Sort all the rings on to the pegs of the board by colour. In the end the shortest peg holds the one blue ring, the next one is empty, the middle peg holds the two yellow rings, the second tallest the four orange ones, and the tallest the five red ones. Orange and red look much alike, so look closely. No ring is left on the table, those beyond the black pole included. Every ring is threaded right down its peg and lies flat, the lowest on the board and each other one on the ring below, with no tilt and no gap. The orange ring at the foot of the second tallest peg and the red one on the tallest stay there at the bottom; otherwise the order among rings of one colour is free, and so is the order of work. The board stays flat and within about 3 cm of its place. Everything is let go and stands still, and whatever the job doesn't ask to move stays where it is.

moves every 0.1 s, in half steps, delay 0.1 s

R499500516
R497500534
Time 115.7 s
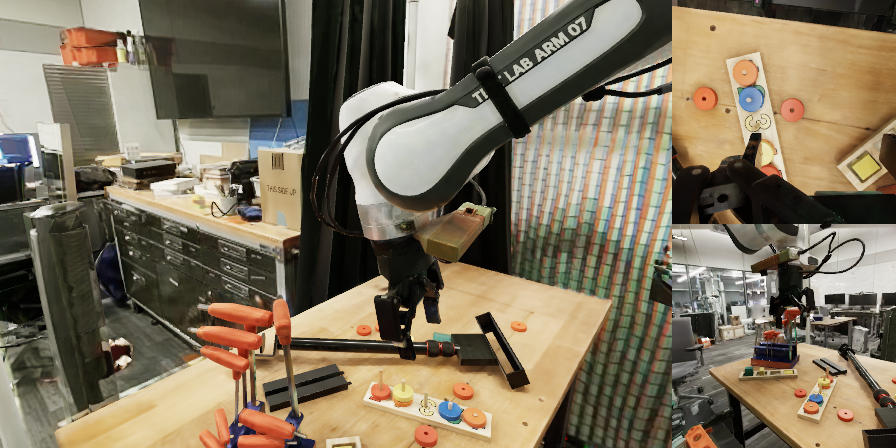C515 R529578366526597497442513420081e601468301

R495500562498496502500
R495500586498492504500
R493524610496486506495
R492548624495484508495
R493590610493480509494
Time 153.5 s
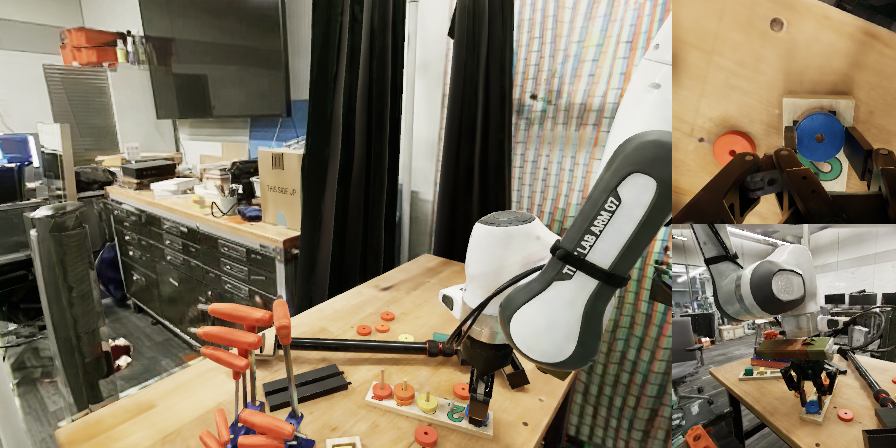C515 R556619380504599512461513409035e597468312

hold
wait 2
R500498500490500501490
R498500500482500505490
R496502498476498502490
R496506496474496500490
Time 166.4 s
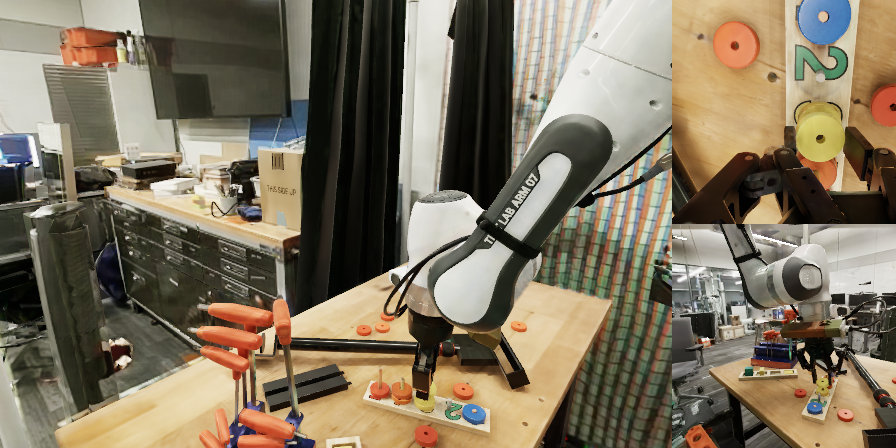C515 R537614389502599511462511408035e591469318

hold
hold
hold
R498500498492500503490
R496502496482498505490
R496504494478498500490
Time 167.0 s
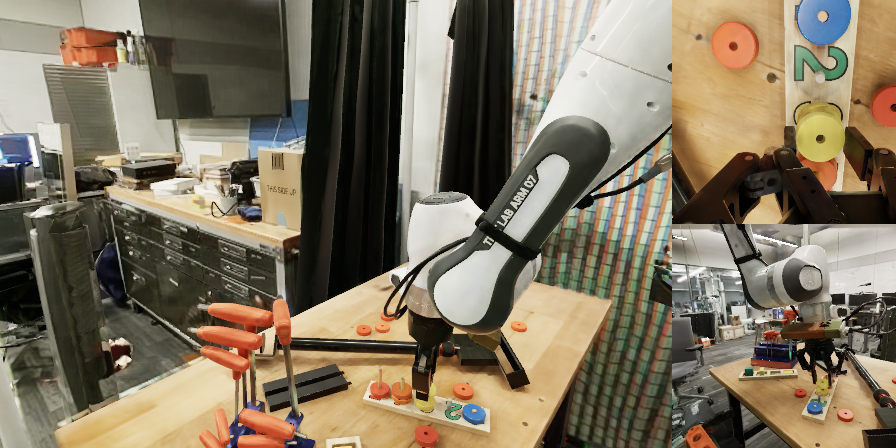C515 R537614389502599510461510409035e590470319

R499508492476496496490
R499512492479496490490
R499516490481494486490
R501516490485496489490
R501516490489496491490
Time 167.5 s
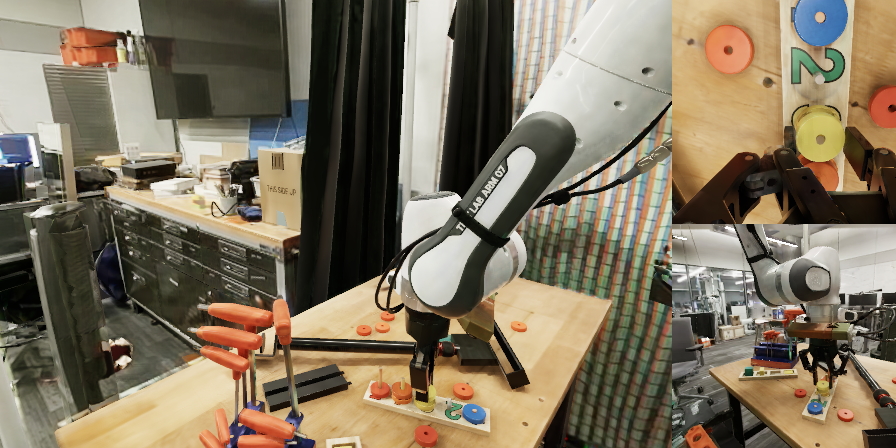C515 R537616389505600501460503408035e588471322

R501510490493496493490
R499504490492496495490
R499500490494496498514
R499498490494496498509
R499498488494496498521
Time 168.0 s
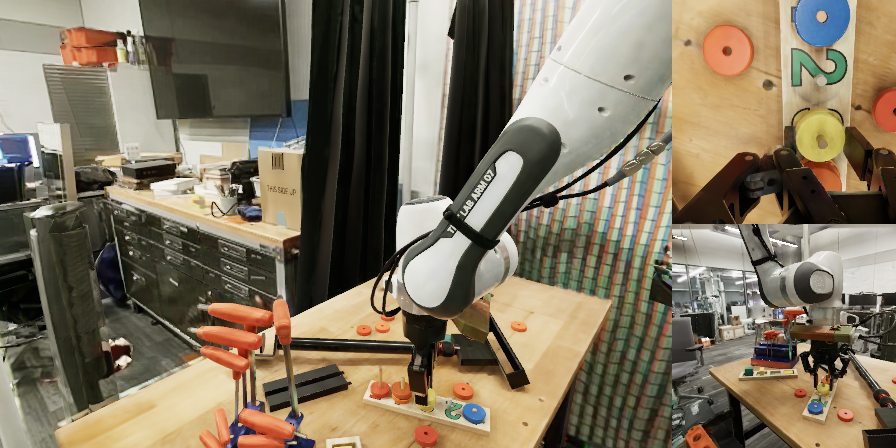C515 R537617389507600499460501408038e586471324

R499496488494496498516
R499484490496496498510
R498470494
R500450498498494500500
R502430502498490500500
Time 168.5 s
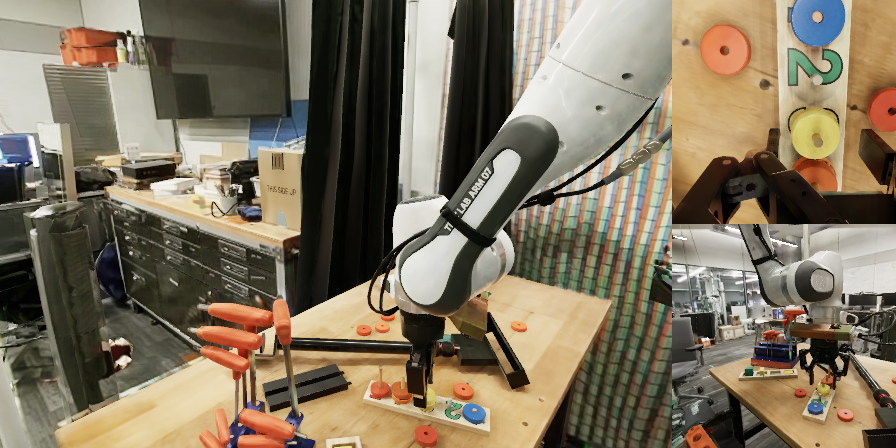C515 R536617389508600497461501408056e586471324

R498412524498482500500
R496400544498476500500
R493412582500466498509
R489430609500460498509
R487460629498452496514
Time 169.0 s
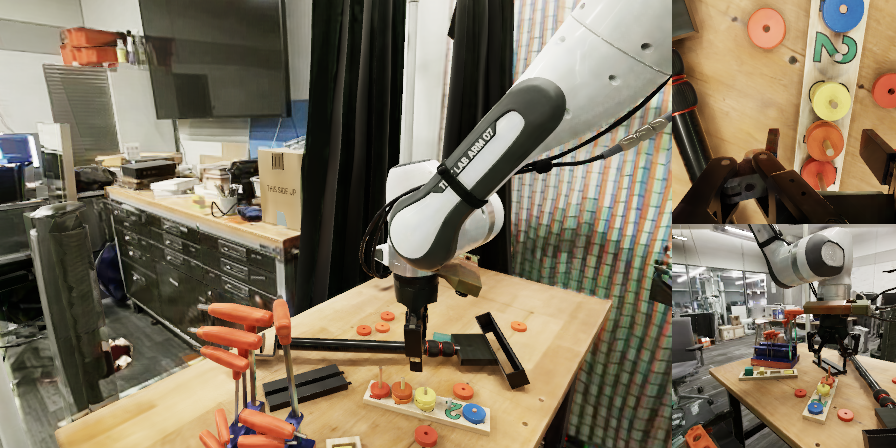C515 R535602397509600499473501404061e589470321

R485486641496448494506
R482504649497444492508
R478514653497444492500
R475516655497442492500
R473514654497442492500
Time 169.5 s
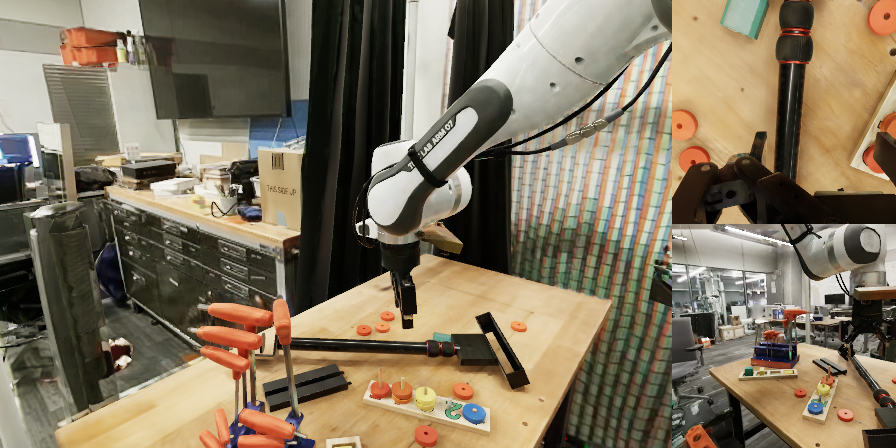C515 R532598422511599503504502400074e583475332

R473520656497444492500
R471526656496448494500
R473562638496454494500
R474596622496460496500
R479614581496472498500
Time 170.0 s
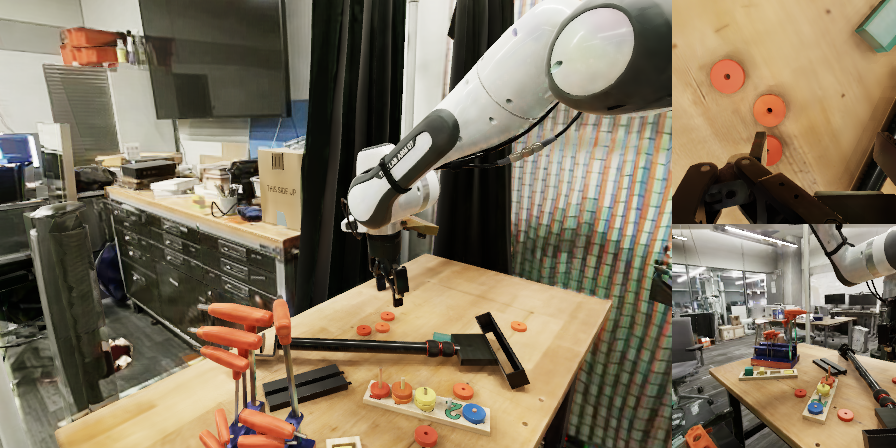C515 R529602448514599507535502406074e574487349

R482616549498482500500
R484594527500490502500
R485568517502492502500
R485542511502494504500
R487526509502496504500
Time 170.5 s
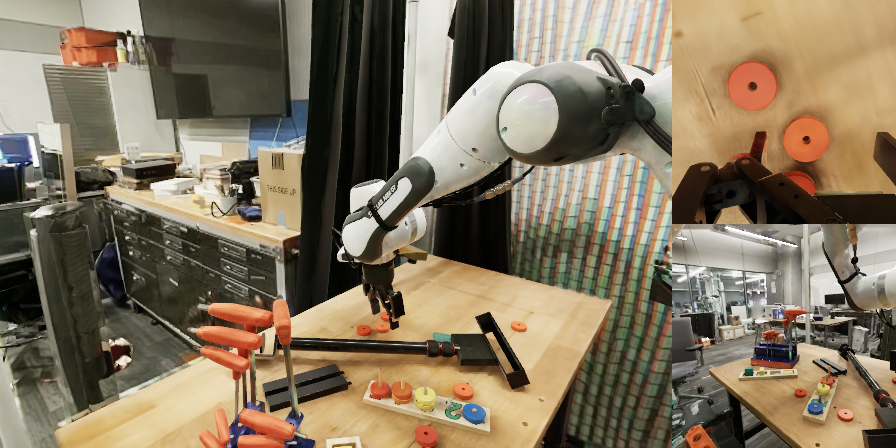C515 R528620455516599506543498410074e569498359

R489516507502496504500
R489512507502496504500
R489510507502496504500
R490508505502496504500
R492506505502496504500
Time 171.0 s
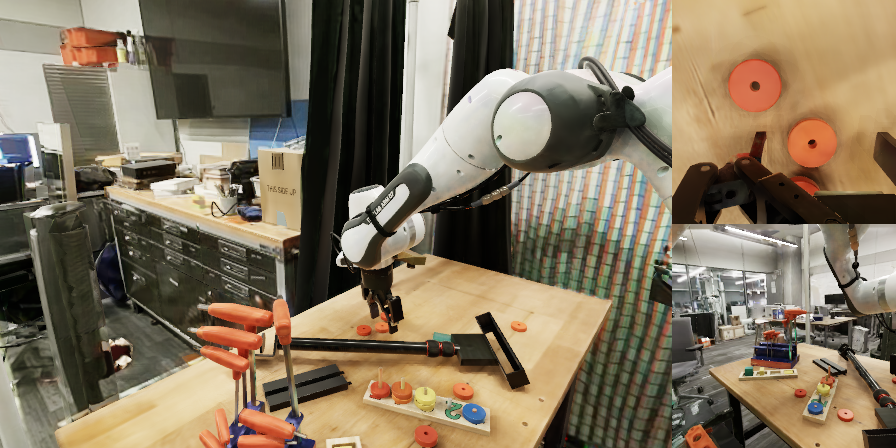C515 R528623455516599506543498410074e568500361

R492506505502496504500
R492504505502496504500
R492504505502496504500
R494504504
R496504502
hold
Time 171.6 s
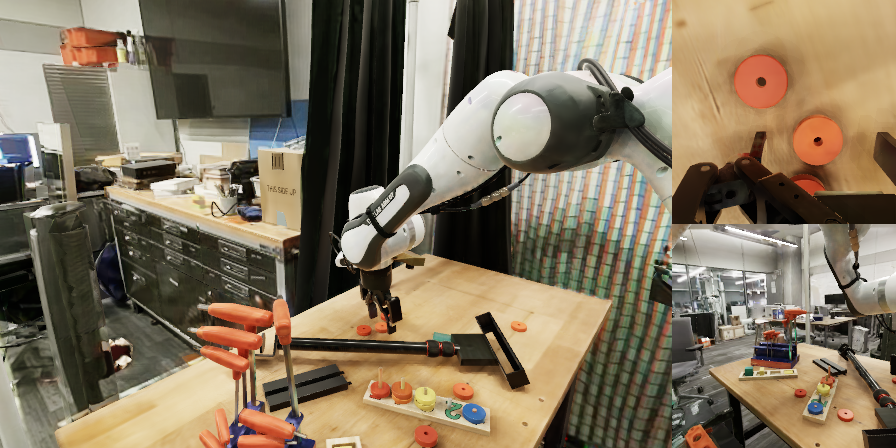C515 R527623456515599507544499410074e568501361

hold
hold
hold
hold
R498500498500500500460
R496500496500500500460
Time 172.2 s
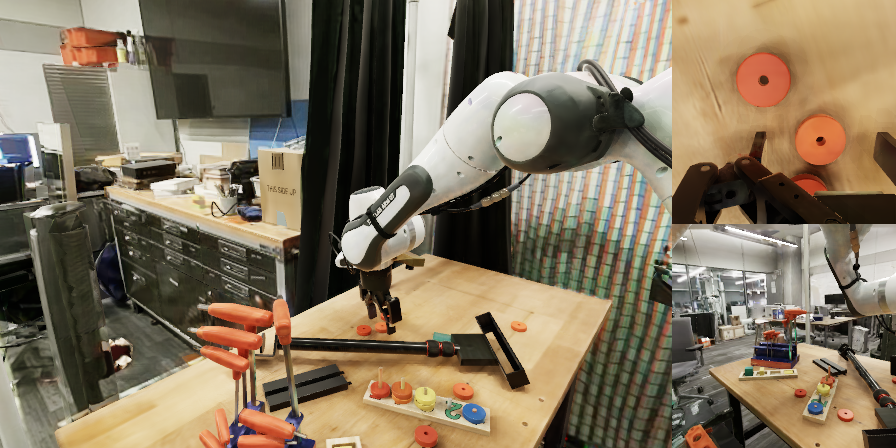C515 R526624456514599507545500411073e568501361

R496500496500500500460
R498500496500500500460
R500500498500502500460
R500498498500502500460
R500490498500502500463
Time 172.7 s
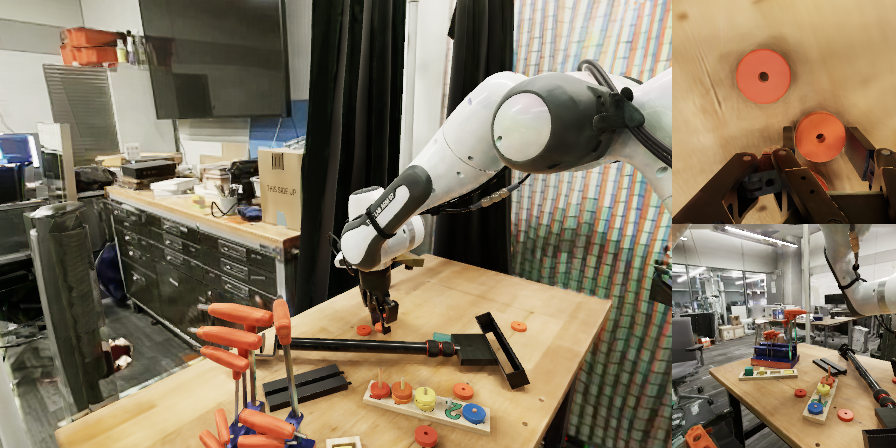C515 R526624456514599507545500411036e568501361

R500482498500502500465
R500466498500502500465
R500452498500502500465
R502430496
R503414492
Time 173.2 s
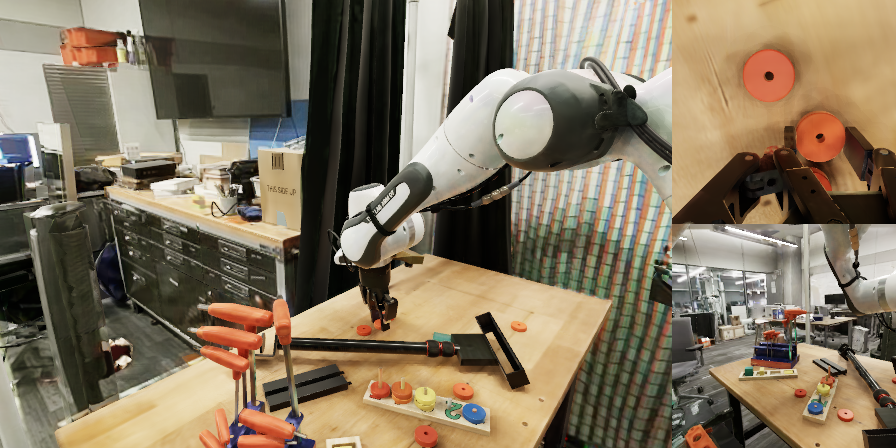C515 R525621457513599508545501411035e569499360

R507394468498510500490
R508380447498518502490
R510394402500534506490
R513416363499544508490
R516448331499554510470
